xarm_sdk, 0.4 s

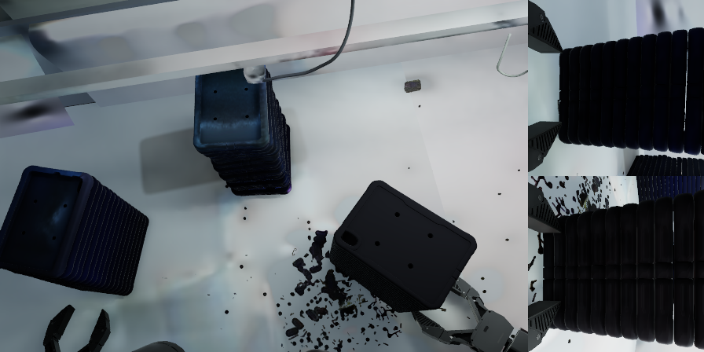R 321 -127 20, 27 92 -28, 96 -28 0, 82. L -3 570 27, 92 25 -31, 27 -96 0, 81. Camera 135 55 960, 31 25 -92, 39 -92 -12
right.set_servo_cartesian([321.5, -127.4, 19.7, -179.3, -73.8, 73.1])
right.set_gripper_position(644)
left.set_servo_cartesian([-3.5, 570.0, 27.0, 179.6, -71.7, 15.9])
left.set_gripper_position(642)

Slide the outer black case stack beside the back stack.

right.set_servo_cartesian([325.9, -111.2, 31.6, -181.2, -76.6, 75.1])
right.set_gripper_position(639)
left.set_servo_cartesian([-3.7, 570.0, 26.9, 179.5, -71.8, 16.0])
left.set_gripper_position(635)
